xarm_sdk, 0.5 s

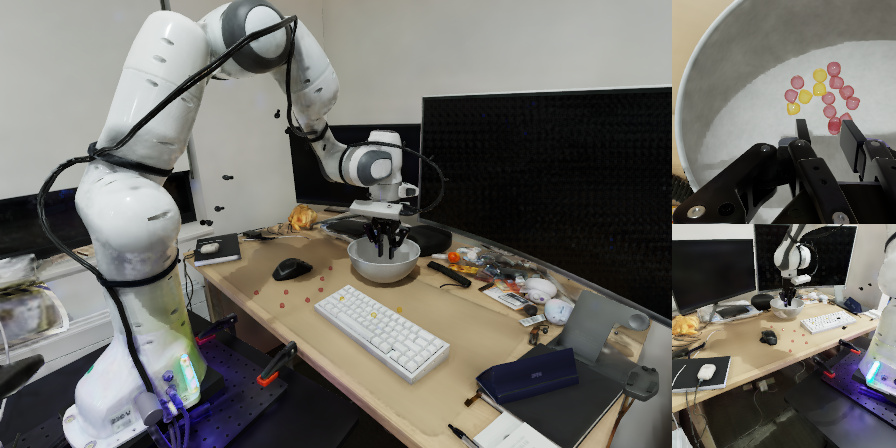R 599 -140 79, 2 0 -100, -7 100 0, 30. Camera -217 -560 503, 76 56 -34, 58 -81 -4
arm.set_servo_cartesian([598.8, -139.9, 79.1, -179.9, 1.0, -175.7])
arm.set_gripper_position(291)

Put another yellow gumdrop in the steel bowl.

arm.set_servo_cartesian([481.0, -231.3, 137.5, -179.9, -0.4, -175.3])
arm.set_gripper_position(300)
